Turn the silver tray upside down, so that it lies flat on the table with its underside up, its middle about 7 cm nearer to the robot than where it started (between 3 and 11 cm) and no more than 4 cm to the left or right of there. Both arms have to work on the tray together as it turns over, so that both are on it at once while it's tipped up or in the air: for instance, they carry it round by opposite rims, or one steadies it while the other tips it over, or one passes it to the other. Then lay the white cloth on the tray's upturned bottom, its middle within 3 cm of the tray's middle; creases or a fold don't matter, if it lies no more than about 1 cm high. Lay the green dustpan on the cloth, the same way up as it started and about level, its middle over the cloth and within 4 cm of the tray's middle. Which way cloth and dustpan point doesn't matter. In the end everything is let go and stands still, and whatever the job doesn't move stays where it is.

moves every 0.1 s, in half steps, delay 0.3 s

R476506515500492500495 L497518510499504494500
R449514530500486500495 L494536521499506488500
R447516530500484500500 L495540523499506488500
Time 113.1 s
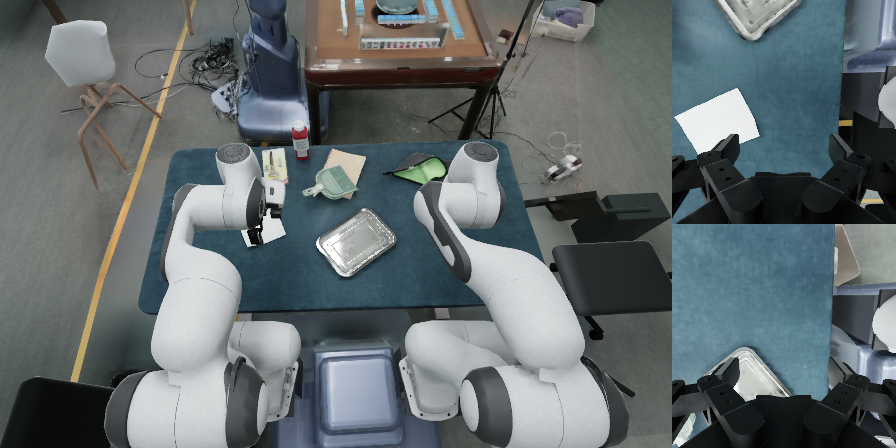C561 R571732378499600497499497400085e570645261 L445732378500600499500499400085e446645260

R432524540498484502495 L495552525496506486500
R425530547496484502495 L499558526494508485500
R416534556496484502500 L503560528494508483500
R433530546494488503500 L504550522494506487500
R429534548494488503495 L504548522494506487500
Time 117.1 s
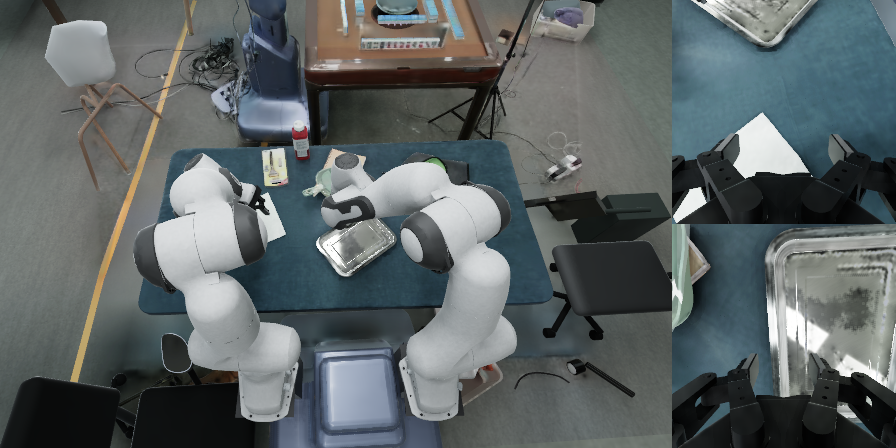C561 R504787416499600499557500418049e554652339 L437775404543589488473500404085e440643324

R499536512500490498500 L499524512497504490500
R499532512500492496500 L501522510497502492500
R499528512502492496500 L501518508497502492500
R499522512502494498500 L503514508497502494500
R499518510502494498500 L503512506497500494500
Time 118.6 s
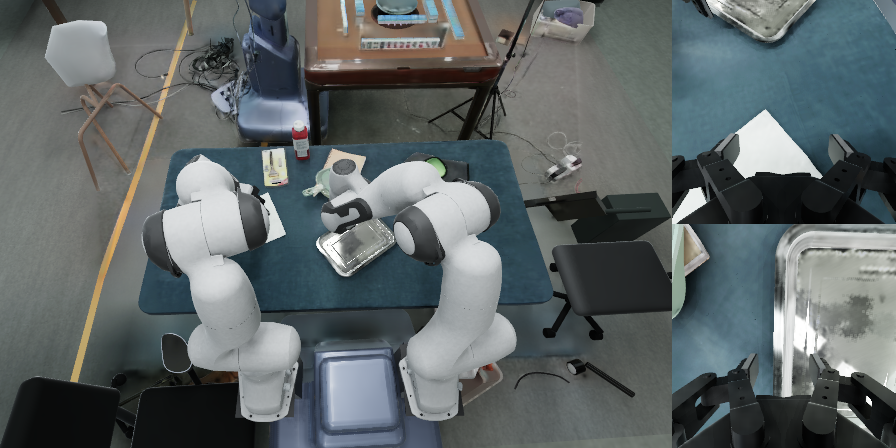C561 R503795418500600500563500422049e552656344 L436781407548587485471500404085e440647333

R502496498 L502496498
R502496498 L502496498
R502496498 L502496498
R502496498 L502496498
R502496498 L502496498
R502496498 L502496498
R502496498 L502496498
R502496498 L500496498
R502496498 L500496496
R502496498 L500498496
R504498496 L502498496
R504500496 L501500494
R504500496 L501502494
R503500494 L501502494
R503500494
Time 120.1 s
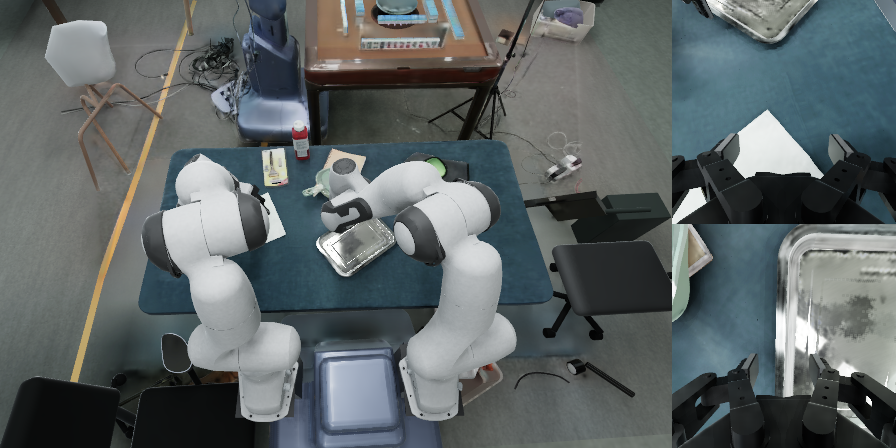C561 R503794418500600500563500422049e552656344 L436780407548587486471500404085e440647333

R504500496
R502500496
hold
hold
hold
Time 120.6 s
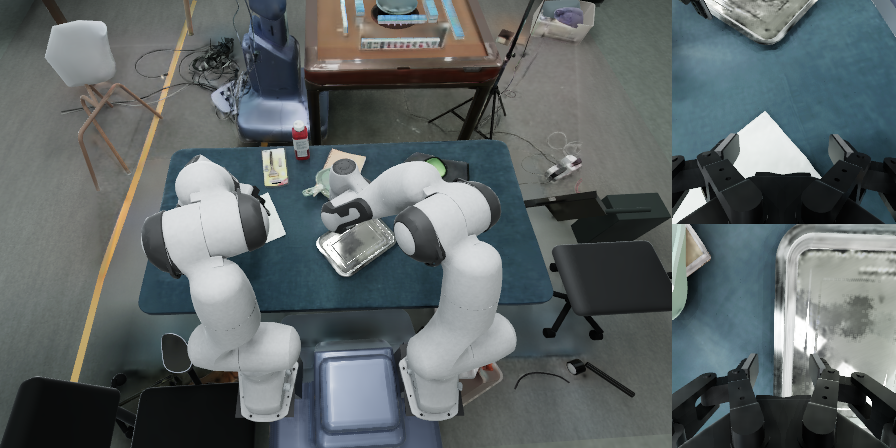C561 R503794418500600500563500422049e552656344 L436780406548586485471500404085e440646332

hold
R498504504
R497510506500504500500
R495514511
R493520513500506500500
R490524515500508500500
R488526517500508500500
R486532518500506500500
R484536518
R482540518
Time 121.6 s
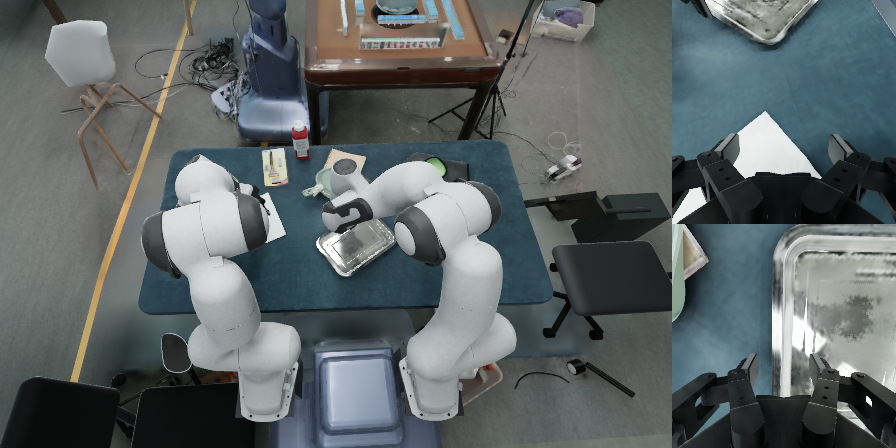C561 R504794418500600500562500421049e552656344 L436780406548586485471500404085e440646332

R482542520
R482542522
R482542522
R483540524
R482540522
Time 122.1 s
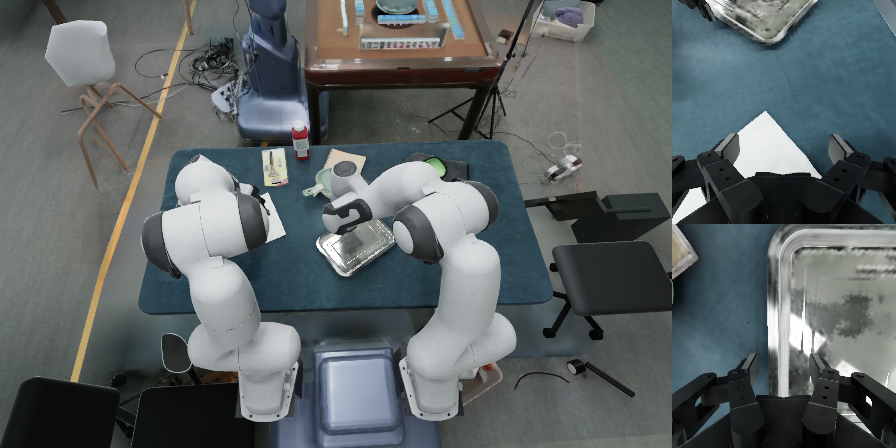C561 R504797417500600499561499421049e551657345 L436780406548587486471500404085e440646332

R482540522
R482540522
R482540522
R482542522
R500500500500500500500
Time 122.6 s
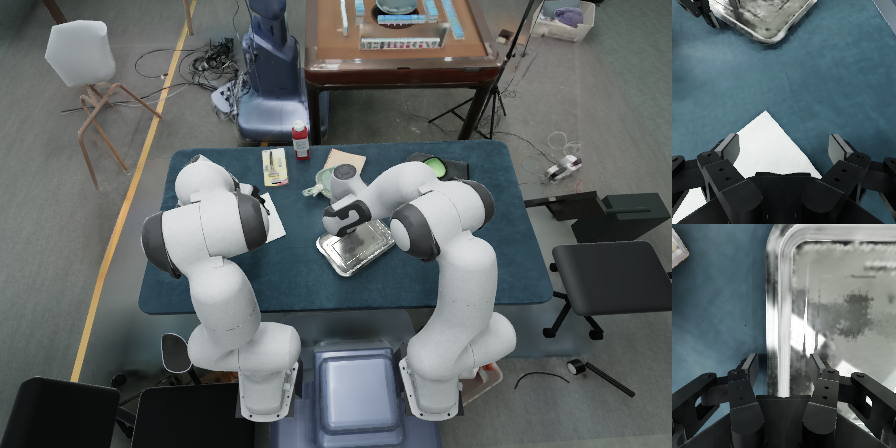C561 R504801417500600499561499421049e551659347 L436780406548587486471500404085e440646332

hold
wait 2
R500500500500500500460
R500500500500500500460
R500500500500500500460
R500502498500500500467
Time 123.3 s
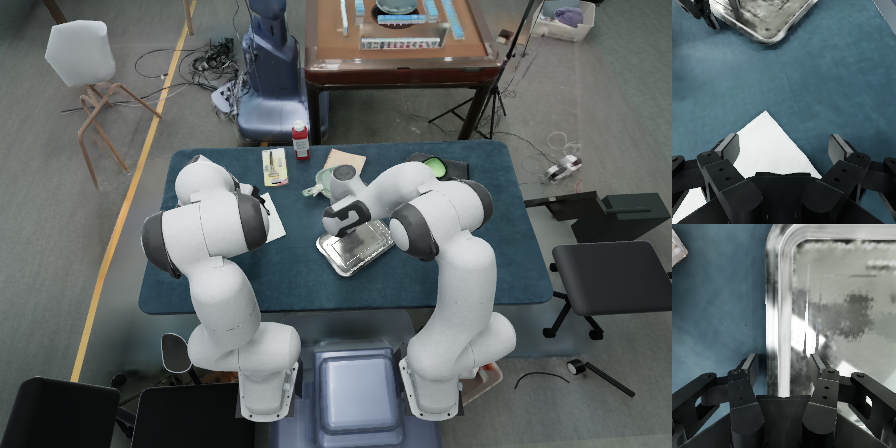C561 R504802417501600499561499421048e550659347 L436780406548587486471500404085e440646332

R502508496498500500482
R500508496498500500482
R500508496498500500482
R500508498
R500508498
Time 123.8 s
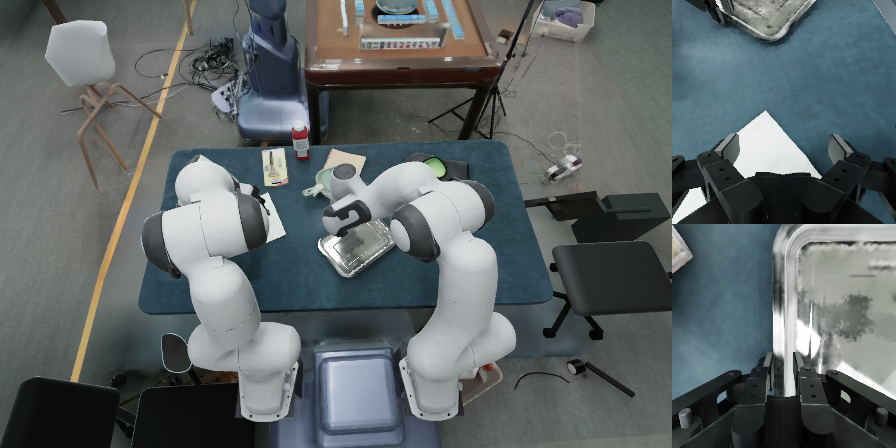C561 R505800417501600499561499421018e551658346 L436780406548587486471500404085e440646332

R500508498
R500508498
R498492498 L502502500
R498478498 L506502497
R498448498 L517506494
R500418500 L529512491
R500426500 L525510491
R500412498502500504483 L537512490
R499408494500500504484 L545512489
R499412492500502504485 L549512488
R499404490503502506486 L562516483
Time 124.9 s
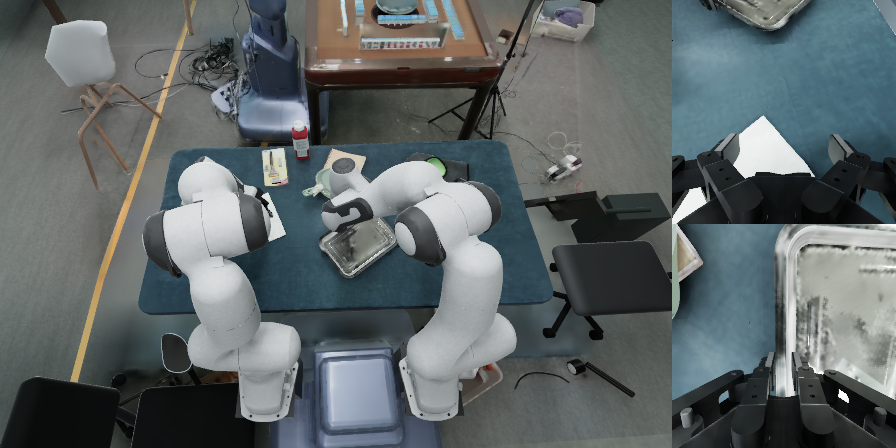C561 R505793417502600499562498421015e552655342 L439782405547587484470499405085e441646332

R499398490505502509487 L572518480
R499408488505500509488 L568516480
R502408486509500511489 L574518478
R504408483514500515490 L580520475
R502420484512500513490 L568514480
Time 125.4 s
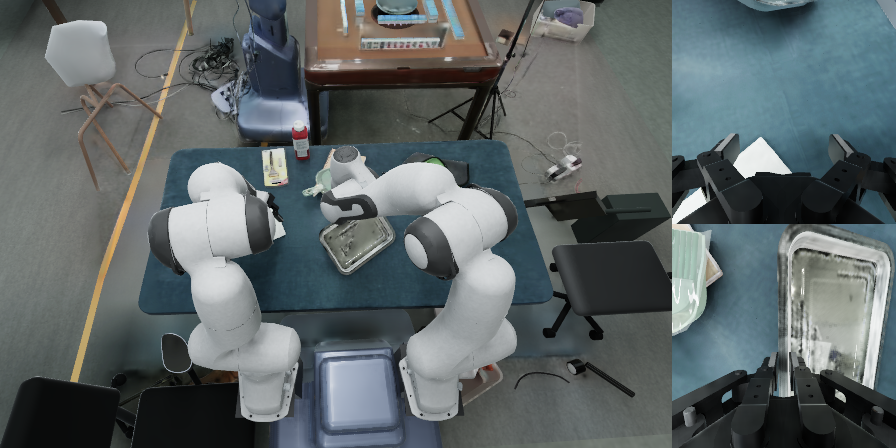C561 R506778417501600500561500421011e555648333 L448786402547587484470499405085e443646333

R502426486516500514490 L566514478
R499436490516502516491 L560512483
R497446492518502516491 L555510486
R497454494516500514492 L549510486
R497462494516500514492 L541508489
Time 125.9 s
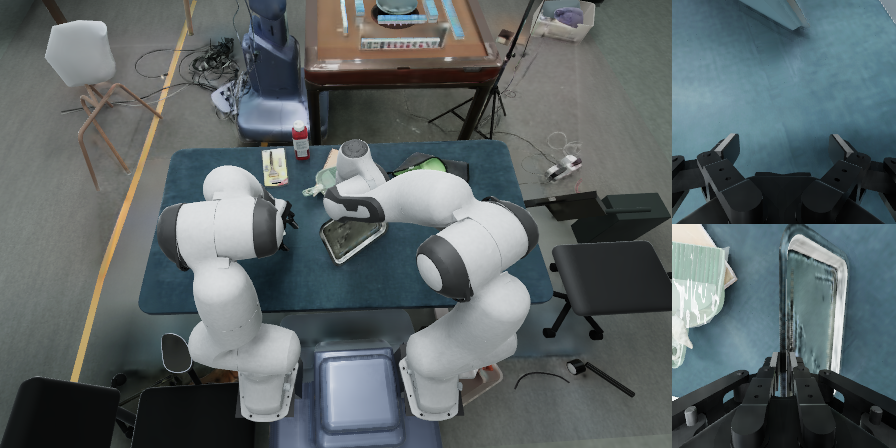C561 R507765415496600507562508422008e558643322 L461791398547587484470499405085e446647333

R496468496516500516493 L533506492
R494472499516500514493 L528506495
R496474498514502515493 L524504497
R496476498513502513494 L524506497
R494474501513502513494 L524506497
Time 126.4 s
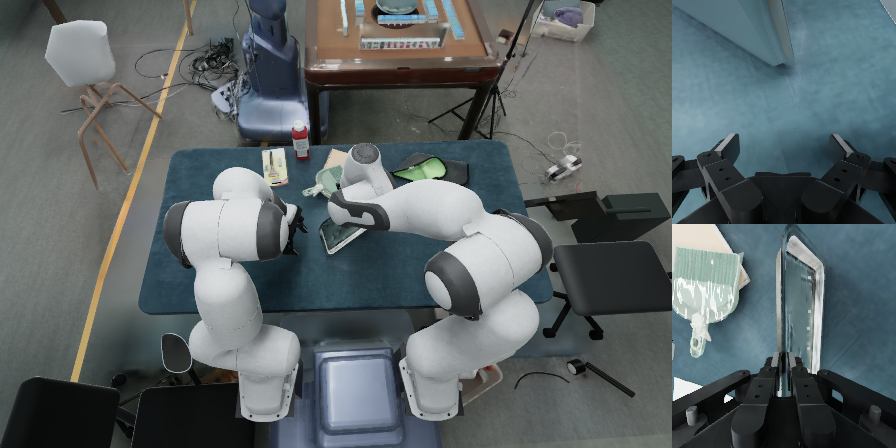C561 R507759414490598515561518423006e560640314 L469793396547587484470499405085e449647333

R494472501513500513494 L524508497
R494474501511500511494 L518506498
R494474501509500509494 L512504501
R494476503507500505494 L508504503
R492478503505502506494 L506502503
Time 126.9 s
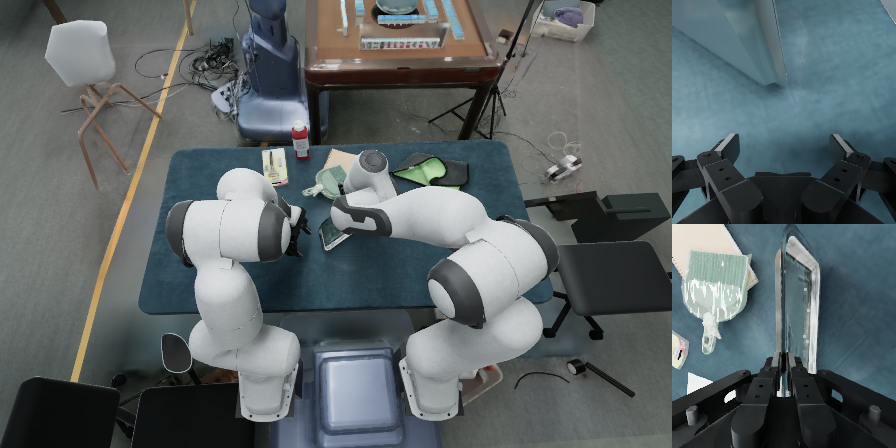C561 R508758413485597521560526424006e561639311 L472794395547587485470499405085e450647333

R491478505505502506494 L506502503
R491478505505502506494 L506502503
R492480503505500506494 L506502503
R494486501 L504504502
R498494498 L502504502
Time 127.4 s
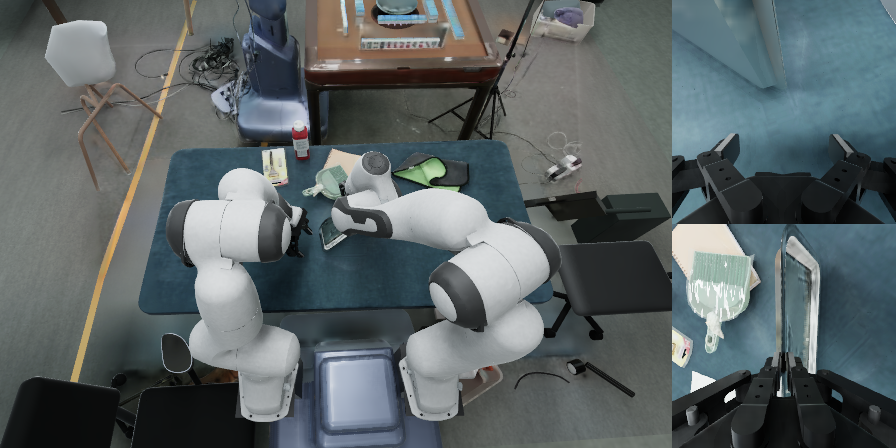C561 R508757413484596522559528424006e561639309 L473794394547587485471500404085e450647333

L500504500
R498504498 L498504500
R498504500 L498504500
R496502500 L498504500
R496502500
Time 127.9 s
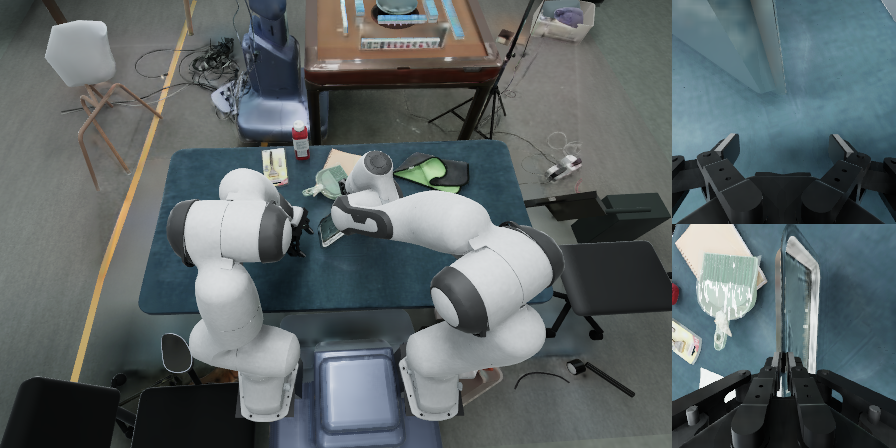C561 R507755414482595524558530425006e562639307 L474794395548587486472500404085e450647333

R496502500
hold
hold
hold
hold
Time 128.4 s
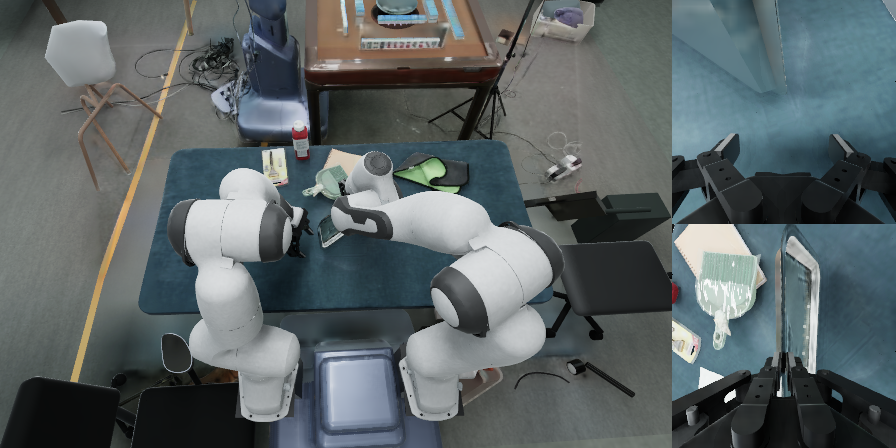C561 R507755413482595524559530425006e562639307 L474795394548587485471500404085e450647333

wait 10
R492500485507490505494 L512504499
R486500465513480513494 L522508496
R484500445518470518494 L531514492
R488496431520464518494 L537520490
R493490422522462518494 L541522487
R493482420522460520494 L541524485
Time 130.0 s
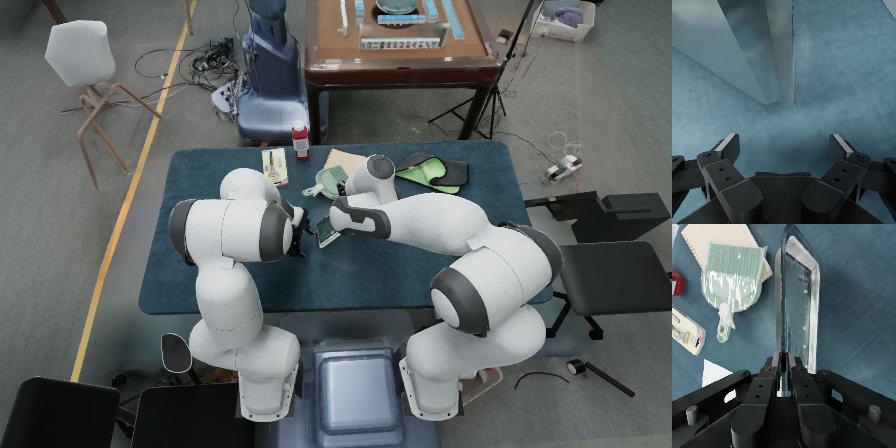C561 R504756412475593526561536429006e562639307 L475795395548586486471500404085e451647333

R489482419521460522494 L539524486
R485482421521458524494 L537522486
R481482424519458526494 L537522486
R473484421515458528494 L539520490
R466488411510454533494 L531512492
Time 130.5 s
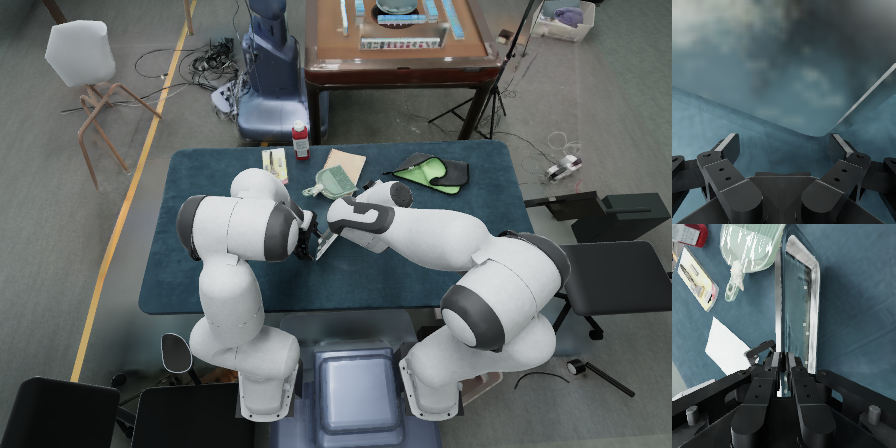C561 R502758401457585530569552450006e564638302 L482798393548586485471500404085e453648335

R461494402506452536494 L526504497
R468500411504462538494 L522496502
R477508420502474538493 L523490505
R478510430499482530493 L523488505
R477512436495484523493 L523488505
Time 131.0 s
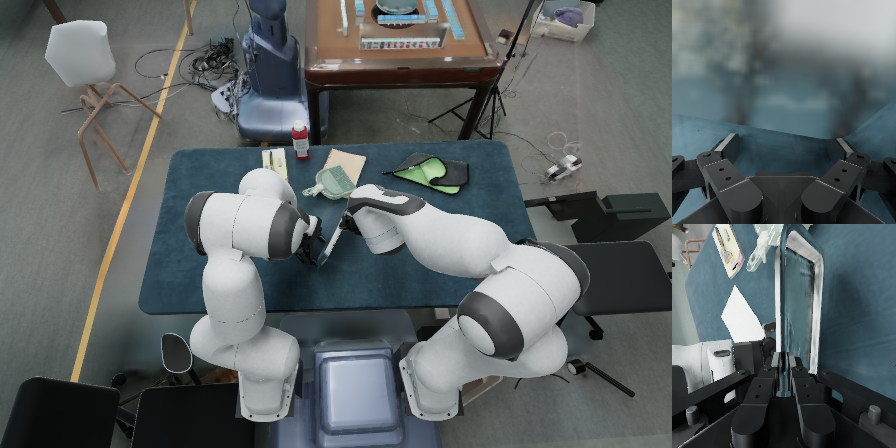C561 R503758393440575528570566474006e570637299 L484802390547587484470499405085e455650337

R472506445492486515515 L525488505
R470500451491486511515 L527488505
R476502450491486511531 L531488505
R493504458495490507521 L530490501
R522506467496494504528 L526492497
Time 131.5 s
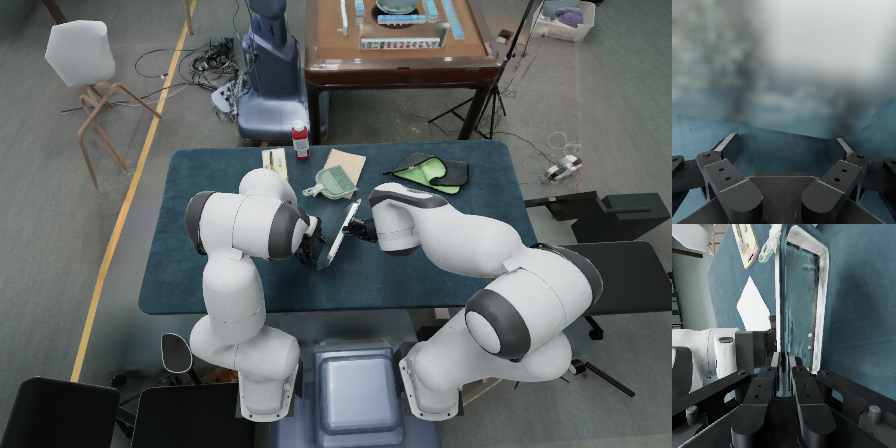C561 R505758390431567528564574480012e573637298 L484802390547587485470500405085e455650337

R543510469498494504517 L524492495
R561522467501494506517 L522494496
R573530466501494508506 L521494494
R565526467503494508500 L519494494
R559532469503494506500 L519494494
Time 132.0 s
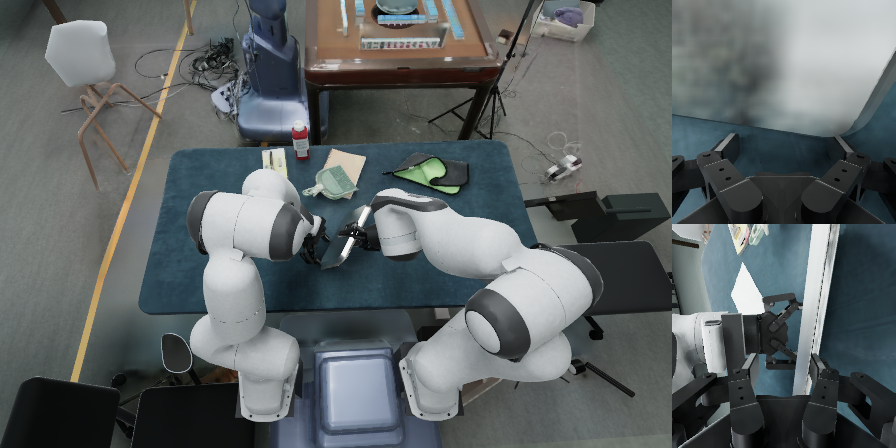C561 R506763385430567524563574478050e573637298 L488802391548586485469501405085e456650337

R553540472503492506500 L519494494
R551550474501492506500 L519494494
R550566476499494506500 L519494492
R548578480498494504500 L519494492
R538578484498494504500 L519494492
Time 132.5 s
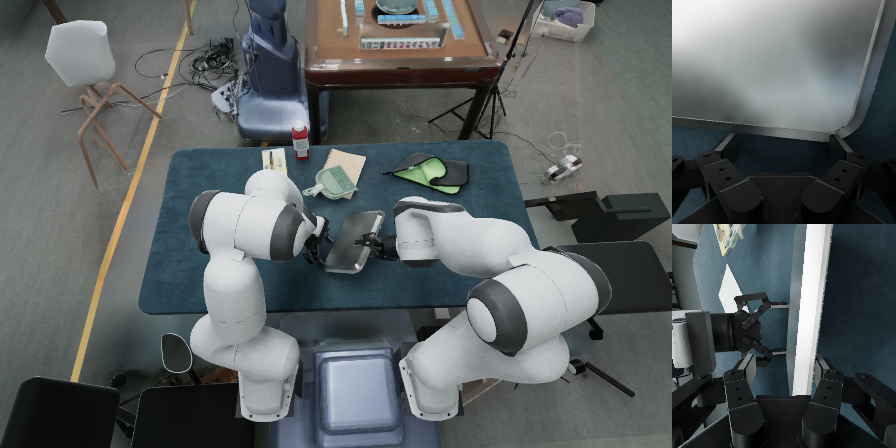C561 R519771380429566524563575479054e575638299 L491802390548586485469501405085e457650337

R531582488498496504500 L519494492
R525582493499498506500 L519494492
R516574502499498506500 L502478500494480505500
R509566509501498506500 L483460508491464507500
R510548513501498506500 L464448520489452509492
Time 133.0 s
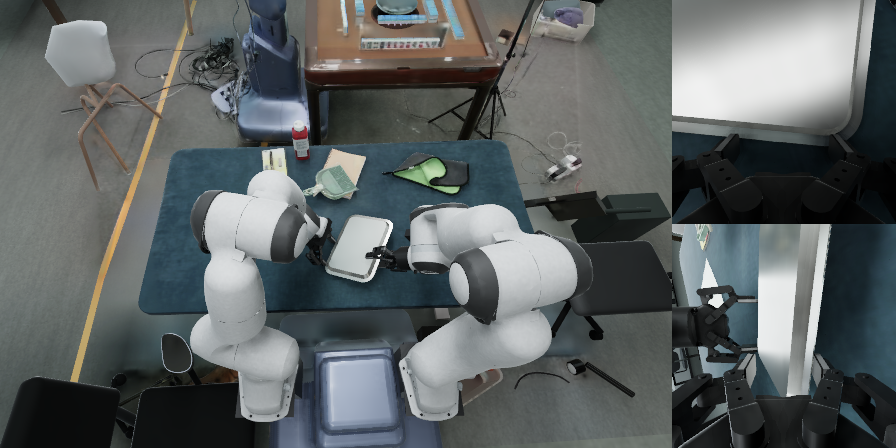C561 R529784375429567523564575480054e570639310 L493802390548586485469501405085e458650337

R512532513501498506500 L451436526489446511492
R527514507501500508500 L439436527487446512490
R538500502503500508500 L434440522487446512500
R558480497500500504500 L432448520485448514493
R576468491498498498500 L432456520485448514500
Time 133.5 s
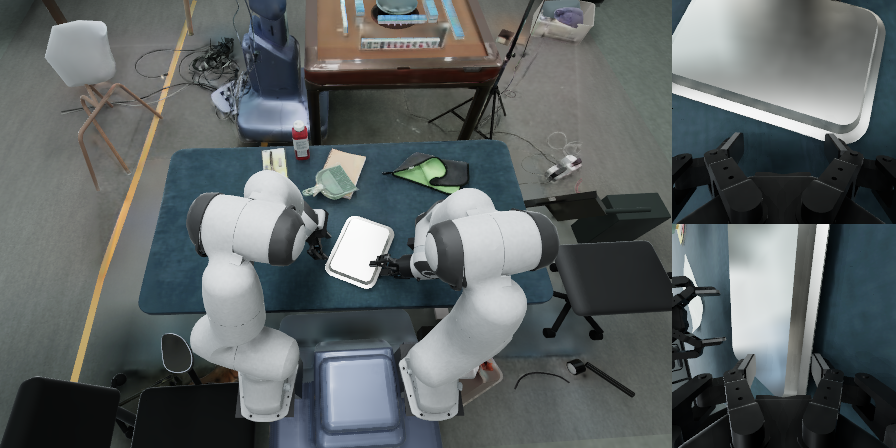C561 R533795373429567521564574480054e564643324 L490798395548587492492495400077e456648334

R563466489 L447466508489462511500
R564452493498500496500 L451470508489466509500
R557436491498500496500 L451474508489466509500
R549432492 L453476509489466509500
R554422498498502498500 L449474516491464509492
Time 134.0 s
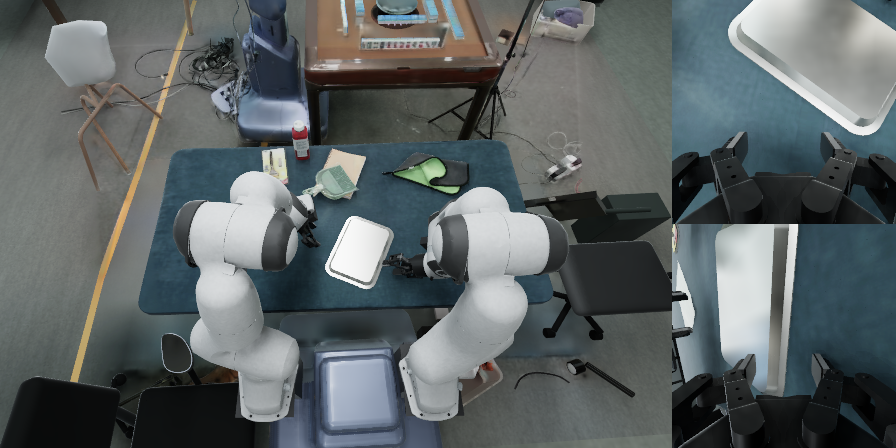C561 R543796374431569521566572480054e567643324 L481791402544590500521489403070e453646330

R556420500498502498500 L450472522491462511492
R552426498498502498500 L454474521491466509493
R555424502500502496500 L453474525491464509500
R557424502500500496500 L451476528489462509500
R552432498498500496500 L455478525491464509500
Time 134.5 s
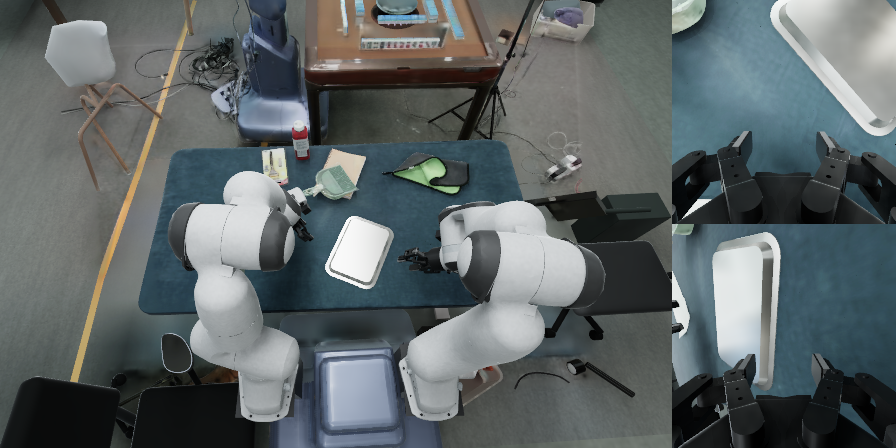C561 R558787375436575519571567478054e576639310 L472789407539592504544485411062e452645329

R555430502497500494500 L453482527491464509492
R551432502497500494500 L457484527491466509492
R545436503496500496500 L459488525491468509493
R534446502 L466492520493476507500
R528454501496498496500 L470496518493478507500
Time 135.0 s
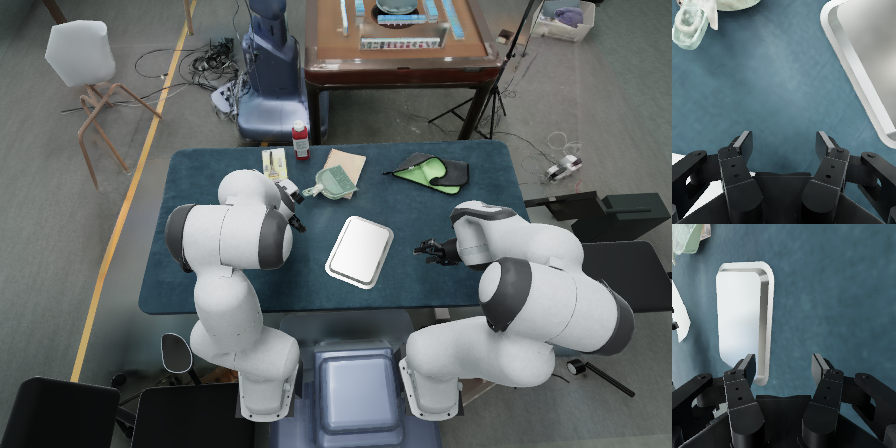C561 R569777377441578519575562477054e581638295 L464787412534594508563483424058e451645329

R524460497496498496500 L472500515493480507500
R520464496494498497500 L472502515493480507500
R516466496494498497500 L474504515493484507500
R515468494494498497500 L477504513493486507500
R513470492494498497500 L479504512493488507500
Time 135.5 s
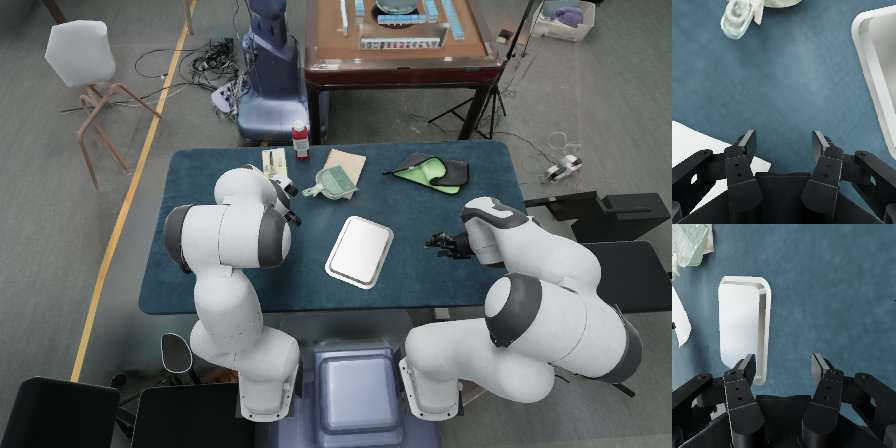C561 R577770380443580519577560477054e581638288 L460785416531595510574483435054e450645329

R513472492494498499500 L481504512493488507500
R513472490494498499500 L481504510495488507500
R511474491494498499500 L483504508495490507500
R507478489494498499500 L487504506494492505500
R503480488 L490502503496494504500
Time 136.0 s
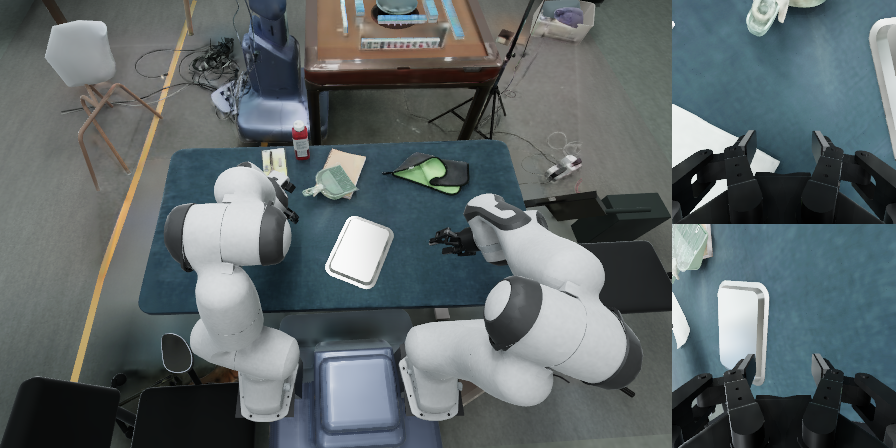C561 R580767381445581519578558476054e581639286 L457785419529595510579482441054e450645330

R500484486494498499500 L492502501496496504500
R500484484 L494502501496498504500
R500484484 L494502501496498504500
R500484484 L494502501
R499484488 L494502501
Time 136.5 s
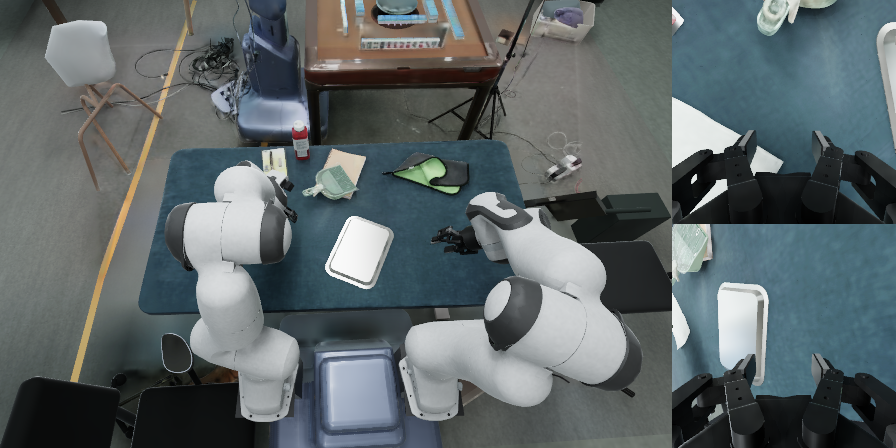C561 R581767381446582519578558476054e580639286 L456786419528595510581482444054e450646331

R499488492 L496502500
R500494496
hold
R498506496
R498508496
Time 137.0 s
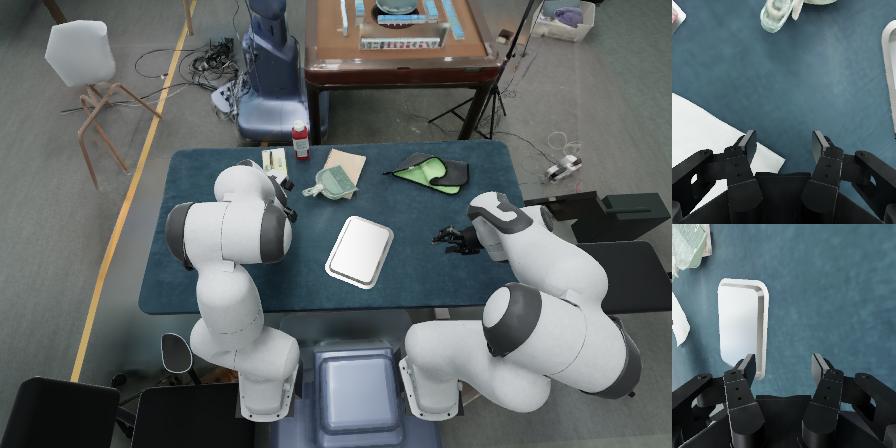C561 R581764380446582517578557475054e580639283 L455786419526596509582483445054e450646331

R498508496
R498506498
R500506498
R500504500
R500504502
R500504502
R500504502
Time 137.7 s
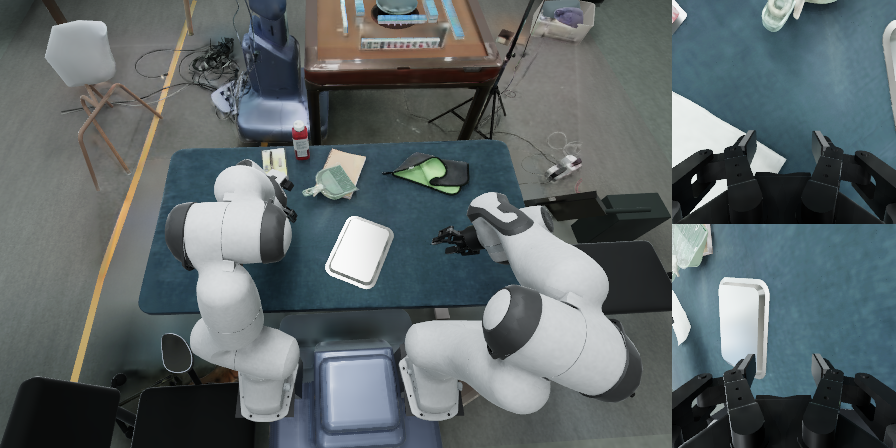C561 R581764379445582516578557475054e579639283 L455786419526596509582483445054e450646331

R502504502
R502504502
R502502502
R502502502
R502502502
hold
L481502514496484502500
L463506530493468507500
L447512544491456509500
L437522551489450511500
L452522540491464509500
L460530535491468509500
